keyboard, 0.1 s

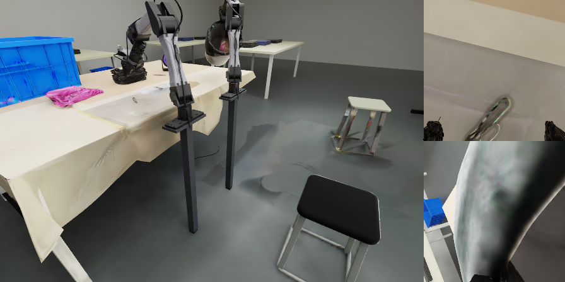R 74 6 1699, -17 64 75, 17 77 -62, 4. L -455 245 1177, -54 82 20, 33 -1 94, 62. Camera 1143, 0 50 87, 100 0 0

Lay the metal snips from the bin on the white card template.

R> d11 f1 e1 x4 L> a5 f3 s6 k1 q2 l2
